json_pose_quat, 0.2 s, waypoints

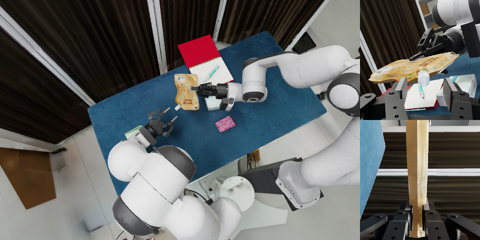R 549 47 175, 46 89 0, 1 0 100, 10. L 479 195 176, 33 -94 2, -89 -32 -34, 42. Camera 169 281 1135, 27 -11 -96, -40 -92 0
{"right": {"position": [0.549, 0.047, 0.175], "rotation": [0.167, 0.171, 0.687, 0.686], "gripper": 0.010}, "left": {"position": [0.479, 0.195, 0.176], "rotation": [0.306, 0.492, -0.498, 0.645], "gripper": 0.042}}

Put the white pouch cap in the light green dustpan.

{"right": {"gripper": 0.000}, "left": {"position": [0.488, 0.174, 0.176], "rotation": [0.296, 0.503, -0.496, 0.642]}}
